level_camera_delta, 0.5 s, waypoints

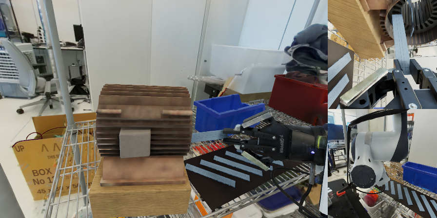R 172 209 325, -85 24 46, -14 -96 25, 21. Camera 365, 3 42 91, 100 -7 0

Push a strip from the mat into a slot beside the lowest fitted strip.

R492497501500500501479
